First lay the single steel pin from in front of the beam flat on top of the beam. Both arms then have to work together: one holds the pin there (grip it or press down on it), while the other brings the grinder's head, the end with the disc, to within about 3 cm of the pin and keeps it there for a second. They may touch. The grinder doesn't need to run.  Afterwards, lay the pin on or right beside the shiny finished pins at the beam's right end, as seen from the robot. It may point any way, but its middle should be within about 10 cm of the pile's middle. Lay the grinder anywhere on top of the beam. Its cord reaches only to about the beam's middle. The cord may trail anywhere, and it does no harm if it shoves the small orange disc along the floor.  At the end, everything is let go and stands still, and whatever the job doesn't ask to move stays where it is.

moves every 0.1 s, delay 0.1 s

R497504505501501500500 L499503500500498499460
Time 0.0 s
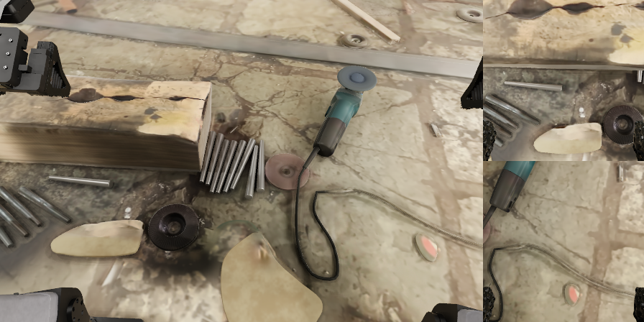C553 R588567326503588547600500495094 L426567335502589546600501494094

R494508509501502500500 L497506500499495498460
R489516519503504499500 L495512501498490496460
R485520528505506499500 L493516502498485495472
R487516528506507499500 L492514503499485495482
R489513531508510498500 L490514504500483495495
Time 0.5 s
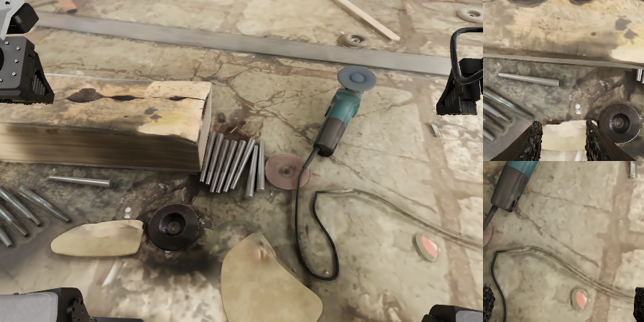C553 R583575331503589545600500494094 L426573334502591541600496503028

R489514535509511498500 L488513505501482495500
R489517535508510498500 L488513505501482495500
R489520537508511499500 L487513504501481495500
R489520539508512498500 L487513505501480494500
R488519537508511498500 L488513504501481495500
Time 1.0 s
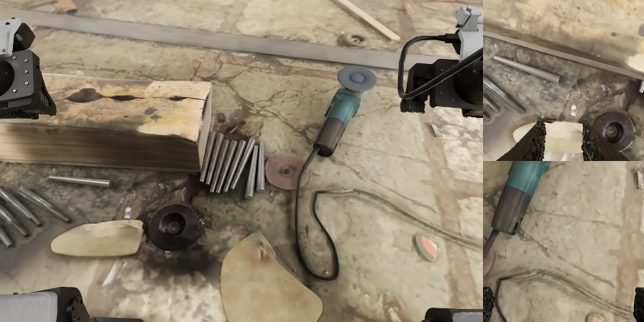C553 R577583342509587549599499485094 L423579335500593538597490522027

R487519538508511498500 L488514504500481495500
R487520538509511498500 L488516505500480494500
R488518536508510499500 L488515505500481495500
R487520536508510499500 L488517505499481494500
R487520537509511499500 L487518505499481494500
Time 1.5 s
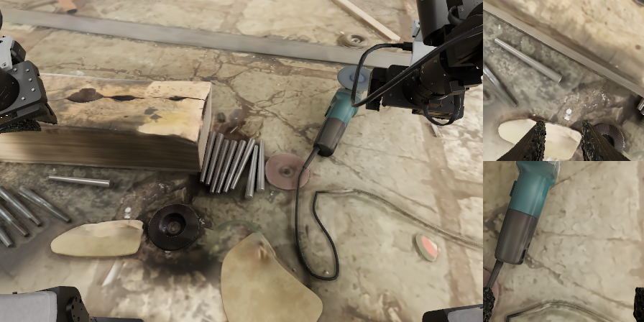C553 R571593354514584552597498477094 L420586335499594535589485542027

R487520534508510498500 L487518505498481495500
R485521535508510498500 L488519505498481494500
R485521536508511498500 L488519505498481494500
R487519534508510498500 L488519504498481494500
R486518535509510498500 L488520504498481494500
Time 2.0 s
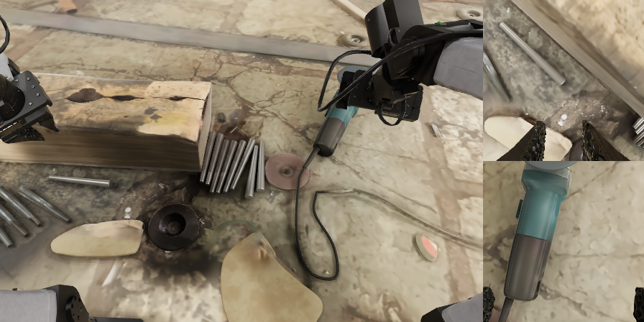C553 R565603364520582554595497469094 L417592336499595531579482559027

R486515538510511499500 L489520504498480494500
R486511538511510499500 L489519503498482494500
R489514538512511499500 L489521503498480494500
R493518536512512498500 L488523503498479493500
R496512530511510499500 L490519503498482494500
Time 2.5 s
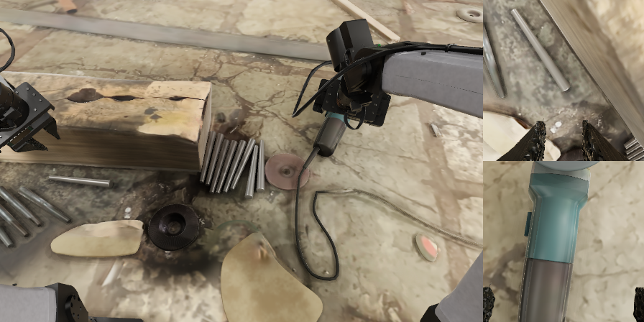C553 R560616375528579555591496459094 L413600337499596527561479577027

R499509525510509499500 L489521503498480493500
R501504521510508499500 L489523504498479492500
R501499517509507499500 L490533504497476491500
R501498513507505499500 L491539506496475490500
R500497509505503499500 L495530506498482493500
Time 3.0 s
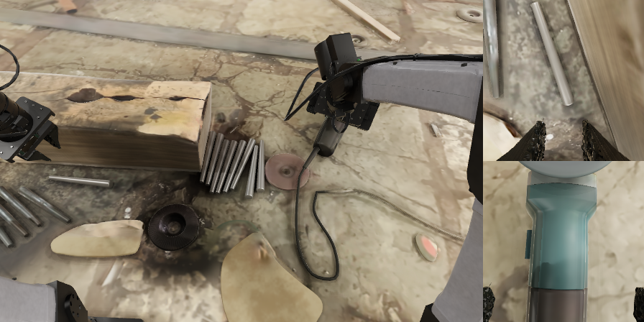C553 R560620380532575557588498453094 L409609338500598522541480589027

R499496508504502499500 L497526507499485494500
R500497506503502498500 L499523508501488495500
R500498506503502498500 L500525507500489495500
R499498505503502499500 L501525505499490495500
R498498504 L501521505499491495500
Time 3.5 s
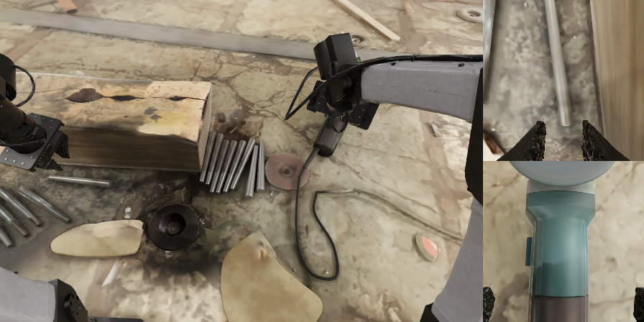C553 R560620381534573559587499451094 L408620339501598519524481595027

R498497504 L502515504500493496500
R499497503 L502513503500494496500
R500499502 L503512502500495496500
L503513501499496496500
L504514501499496496500
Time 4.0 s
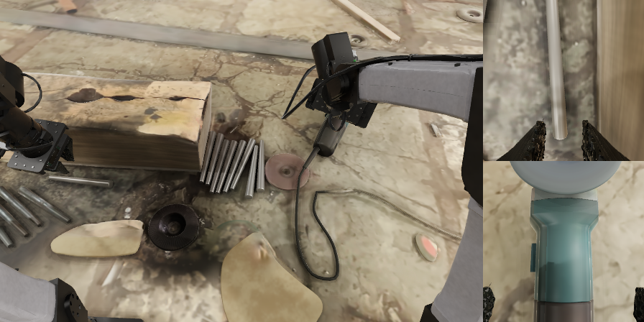C553 R560619382535572560587500450094 L408624341501598520519480596027

L504515500498496496500
L504512499499497497500
L504509499499498497500
L504506498499498497500
L503504499499498497500
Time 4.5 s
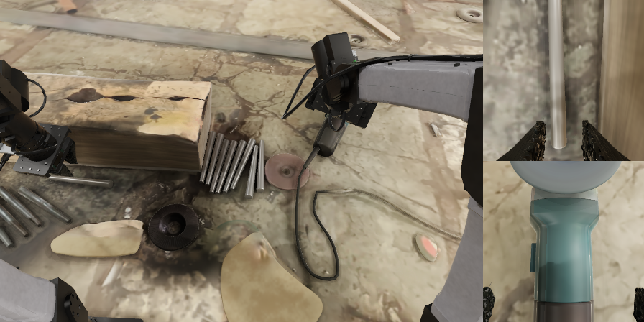C553 R560620382535572560587500450094 L408627342502598520516480597027

L504505498499499497500
L504505498499499497500
L504504498
L503504498
L502502499
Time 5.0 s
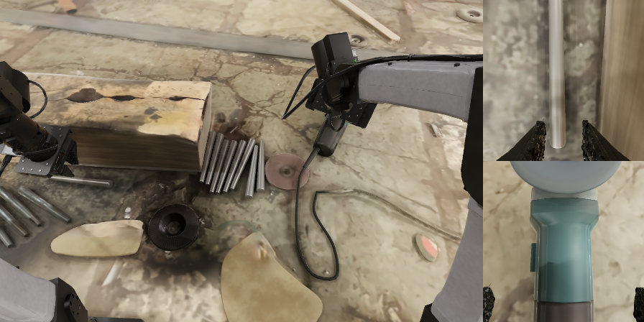C553 R560620382535572560587500450094 L408627342503598519514480597027

hold
hold
hold
R502506502 L500507500
R503512504 L499514500
R505520508 L499522501
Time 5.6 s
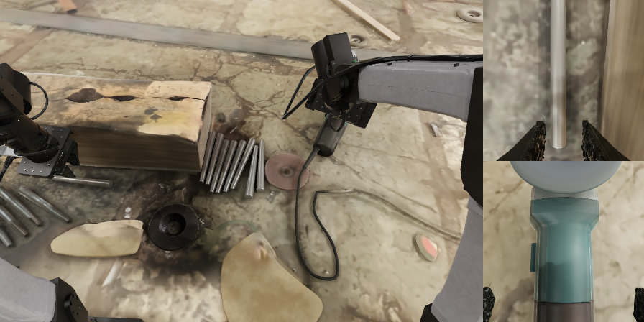C553 R560621383535572560587500450094 L409629341504598519514481597027

R505524509499499500500 L498524504
R506523509 L497521506
R507516506 L496512508502499502500
R506513505 L496508508503499502500
R504511504 L496506507503499502500
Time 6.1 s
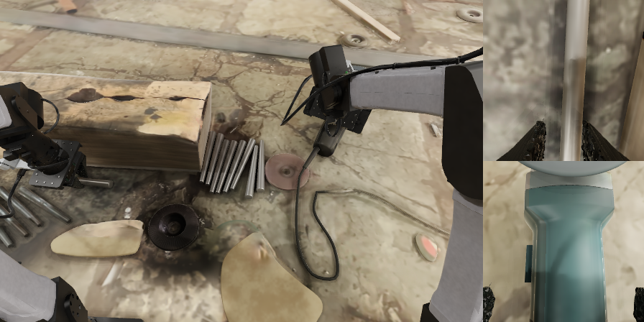C553 R561627386535572560586499450094 L409638341505598517513482598027

R504514502 L497508505
R504516501 L498508504
R505514500 L498506504
R505514499 L497505504
R505515499 L498506503
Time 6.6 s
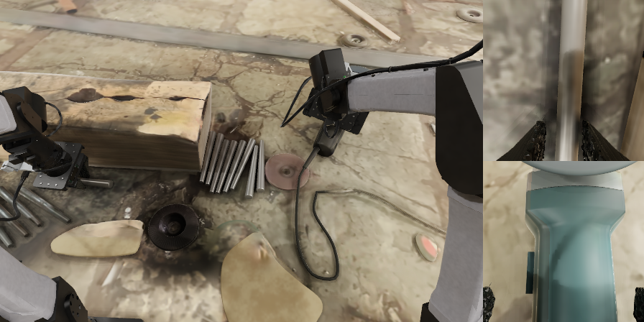C553 R561630387535572561587500450094 L409641342504598519512481597027

R505515498 L498506503
R505513497 L498505502
R505510496 L498505502
R505508497 L498505502
R504507497 L498505502
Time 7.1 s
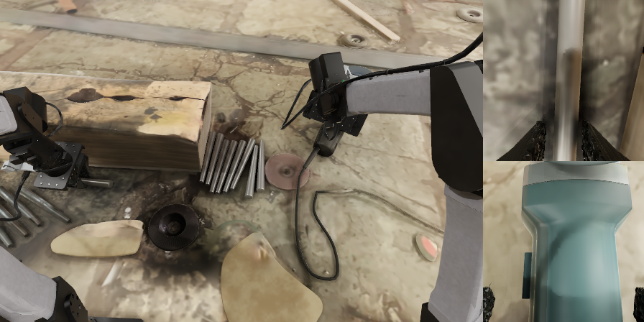C553 R561632388535572561587500450094 L409641342504598519512481597027

R503506497 L498505502
R502504498 L499505502
R500503498499499500460 L499505501500501501473
R500501499500499500460 L499505501500501501473
R500500500500500500460 L499504500499501501485
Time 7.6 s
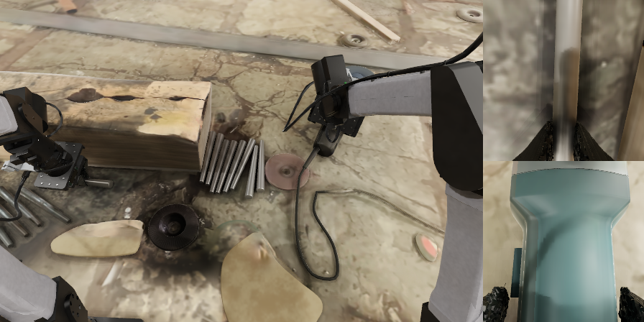C553 R563634387535573559587499451056 L409641343504598519512480597016

R497499501501499500460 L499504500499501501485
R497499501501499500460 L499504501499500501485
R497499501501499500460 L500504501
R497499501 L500504501
R497499501 L500504501
R498499501 L500504501
R497499501 L500504501
R497499501 L500504501
R497499501 L500504501
R497499501 L500504501
R497499501 L500504501
R497499501 L500504500
R497499501 L500504501
R497499501 L500504501
R497499501 L500504501
R497499501 L500504501
R497493501 L500496499
R497486501 L501488498
R497471501 L503468495
R497455501 L505448492
R497440501 L506427490
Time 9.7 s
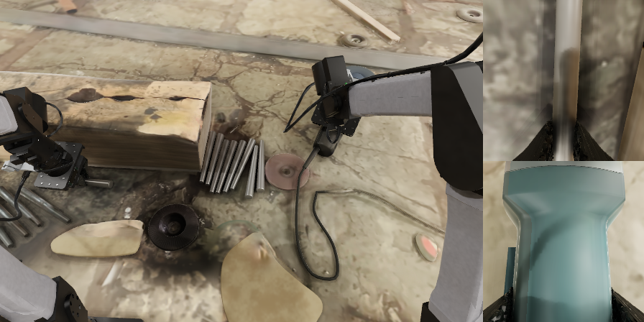C553 R563634387534574559587499451056 L409640341505598517512483598016

R498425501 L506409491
R499427502504500499490 L504424493503500502490
R500426504508501498490 L511436491
R501428508511501498490 L511461487
R501429509512502498490 L510471488
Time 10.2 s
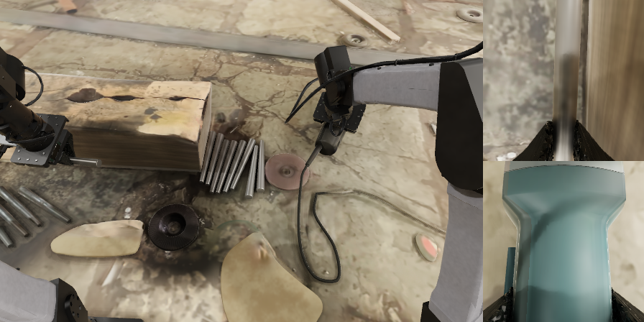C553 R563632384532580551588495453056 L411620342504598519513481597016

R501429510513502498490 L504474491
R501429510514502498490 L501474494
R501430511514502498490 L500474497503499502490
R501430511515502498490 L500473498504500502490
R501427512515502498490 L505462499504500502490
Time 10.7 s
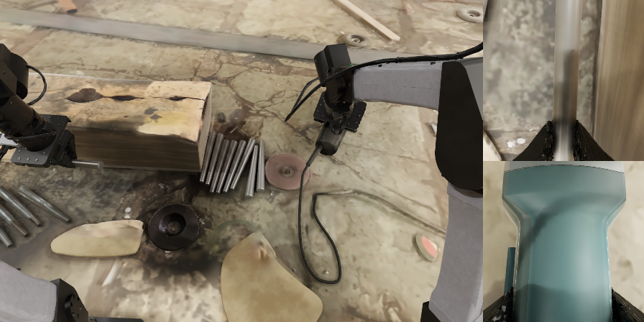C553 R563631383532582548588493453056 L412618340505598517512483598016

R501428514517502499490 L506469498503500502490
R501431516518502499490 L505482498
R501429520520503500490 L507486496
R500429523522503500490 L505493495497499499490
R500430524522503501490 L503493498
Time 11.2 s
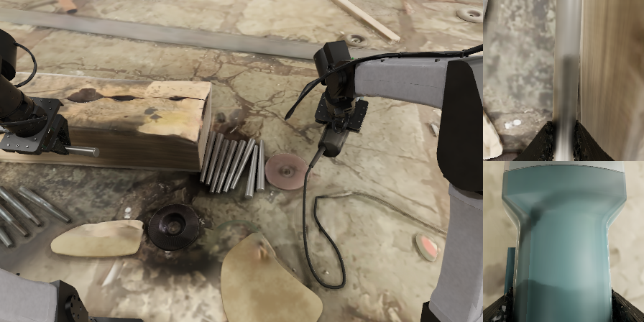C553 R563630380533584544588489455056 L415608341504598521513479597016

R500430525523503501490 L500498499
R500430525523503501490 L500500498
R500430526524503501490
R499431526524503501490
R499432526524503501490
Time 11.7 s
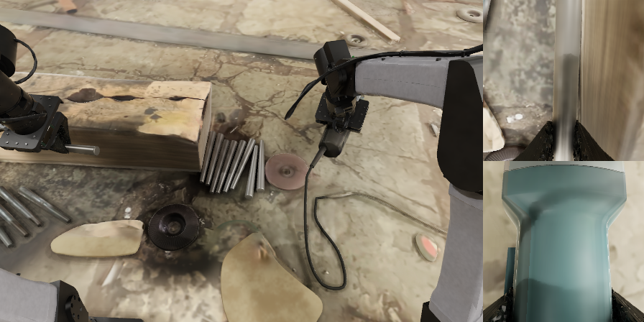C553 R563630379533584543588488455056 L415607340504598520512480597016

R499434527524503501490 L509490505
R499440527523503501490 L520480509
R500451524520503502490 L528472512500499501490
R501468520515502502490 L521482507
R500485517511502502490 L521492506496496500490
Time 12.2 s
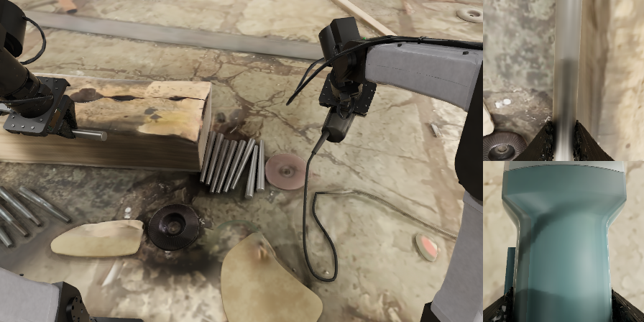C553 R563614383535577554588494452056 L423597345504597525515475596016

R498499514507501502490 L524498508494496500490
R497505511504500503490 L527497513495496500490
R497506510503500503490 L533502520497497500490
R497506509503500502490 L532508521497496500490
R497507508 L532514522496496501490
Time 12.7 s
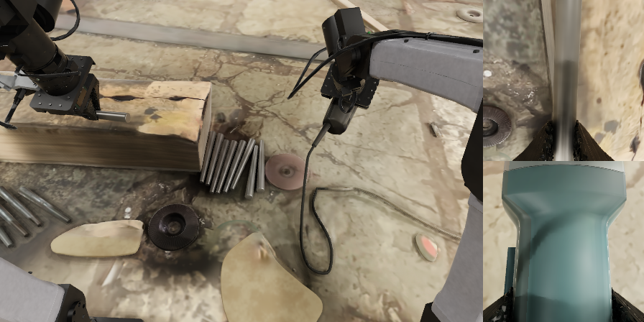C553 R563611385535574557587496451056 L436593350505597524514476596016

R497508506 L520514517496496501490
R498508505 L520513518497496501490
R497508505 L523512521498496501490
R497508505 L529512527498497502490
R497507505 L524513520498498502490
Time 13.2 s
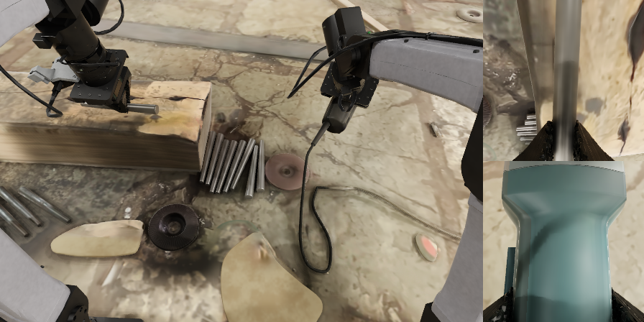C553 R563611385535574558587497451056 L448595357505597523512477596016

R497507505 L520515517497497502490
R498504504 L515514515497497502490
R498501504 L516512518498497502490
R499497504 L517514516498498502490
R499496504 L514515512497498502490
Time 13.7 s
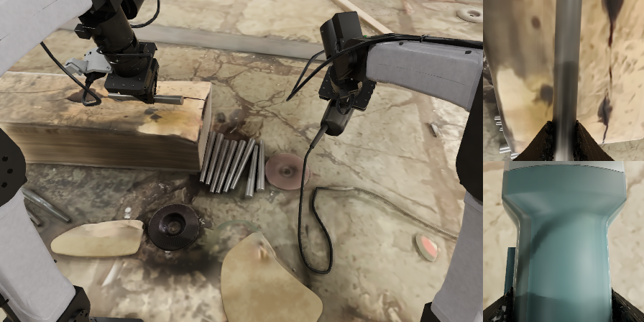C553 R563614386534575557587497452056 L457596363505597523511476596016

R500496504 L509514509497498502490
R500496504 L506513508497498503490
R500496504 L505513507497499503490
R499496504 L505513507497499503490
R499496504 L506514507497499503490
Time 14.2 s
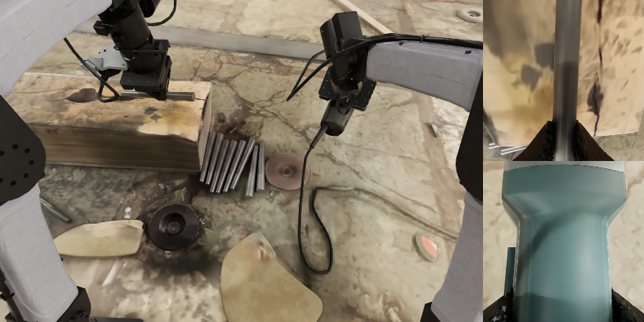C553 R563614386534575557587497452056 L461596366505597524510476597016

R500496504 L505515507497499503490
R500496504 L504514506497500503490
R500496504 L502514504497500503490
R499496504 L499513503497500503490
R499496504 L498513502497499503490
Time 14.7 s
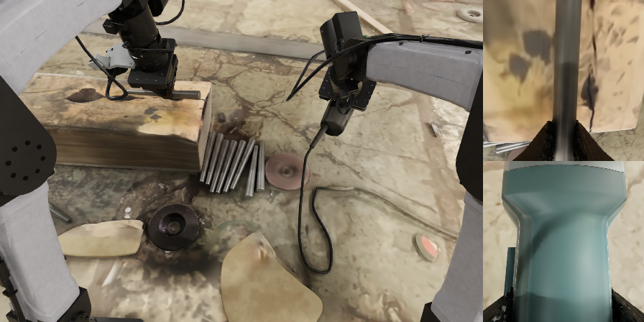C553 R563614386534575557587497452056 L463597367505597523510476597016

R499496504 L498513502497500503490
R500496504 L499513503497500502490
R500496504503500501490 L499512502497500502490
R499495505503500501490 L499508501
R498495505503500501490 L500503501
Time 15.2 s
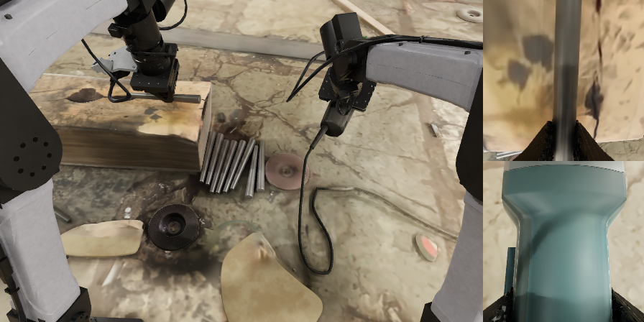C553 R563615385534575556587496452056 L463600367503598520510479597016

R498494505503500501490
R499494505503500501490
R499494505503500501490
R499494505503500501490
R498494505503500501490
R496494503503497501490 L499505499497500500490
R494494500503494501490 L499510499494500500490
R489494494503488501490 L499517499492500500490
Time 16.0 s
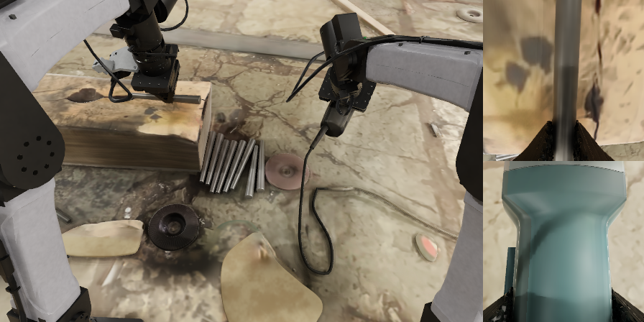C553 R563615385534575557588496452056 L463600368502598520510480597016

R484494488503481501490 L498521497491500500490
R479488482503475502490 L498518496493500500490
R474477482505472503490 L499513495496500499490
R469468488508470505490 L500507496
R466463493511469506490 L499506496
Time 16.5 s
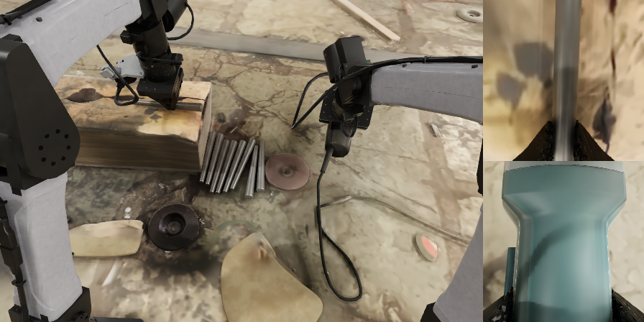C553 R561622376525580555595492470056 L463605368500599514510486598016

R463464494512467507490 L499506496
R461470492510466507490 L499506496
R459475489509465508490 L500506496
R458479487507464508490 L499506496
R456479486507463509490 L500505496
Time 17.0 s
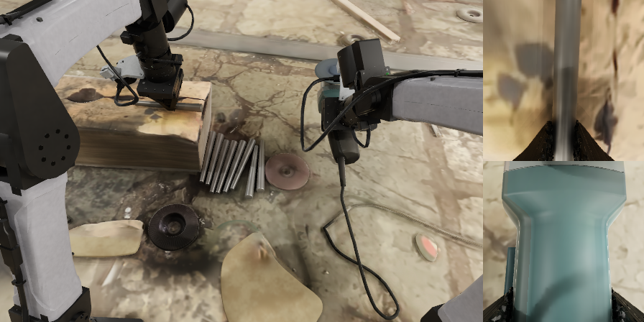C553 R555619368505579561600493502056 L463606368500599514510486598016

R455477486508463510490 L500505496
R454475487509462511490 L500505496
R453473487509462512490 L499505497
R451472486509461513490 L499505497
R449473484508460514490 L499505497
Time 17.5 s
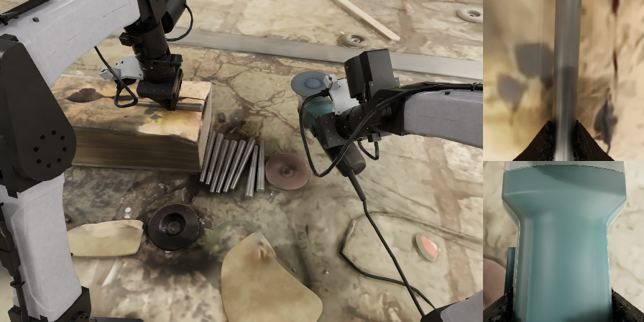C553 R549619361487581557594493532056 L463606368501599515510485598015

R449474480507460514490 L499505497
R448477476505459515490 L499505497
R448479472504458515490 L499504497
R448480468502457516490 L499504497
R443482469500457517490 L499504497
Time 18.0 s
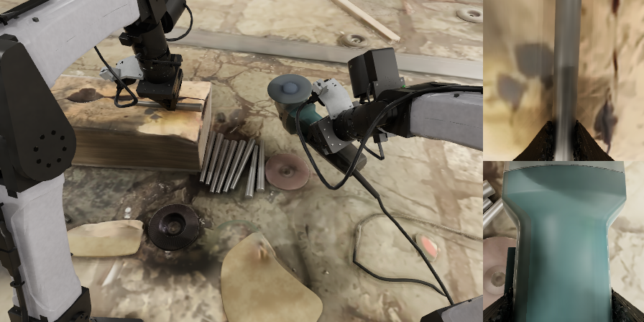C553 R543618358472580553582491557056 L463606368501599515510485598015

R439481471499456517490 L499504497
R435480477499458518490 L499504497
R432478483499461520490 L499504497
R433479489499466521490 L499504497
R437482490498471522490 L499504497
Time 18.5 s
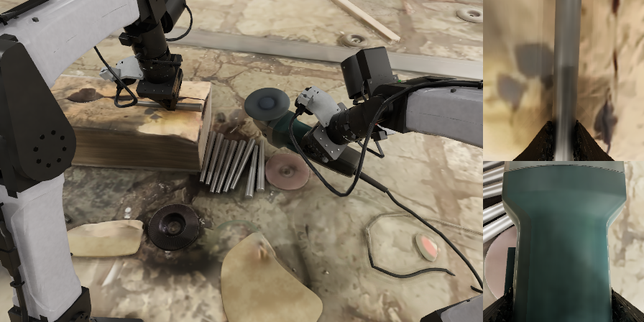C553 R534617354460582541560489579056 L463606368501599515510485598015

R442485488495475521490 L499504497
R446487487494478521490 L499504497
R448487487494480521490 L499504497
R449486486494481521490 L499504497
R449485487494482522490 L499504497
